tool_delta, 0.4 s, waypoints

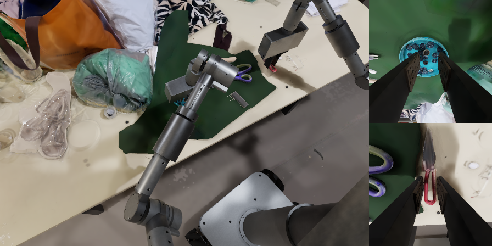R 344 707 589, 1 100 0, 91 -1 41, 20. L 1 692 424, -12 96 26, -91 0 -42, 28. Base. Camera 750, 0 91 42, 100 0 0

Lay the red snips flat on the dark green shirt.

R501499486500501501493 L496501489500499500501
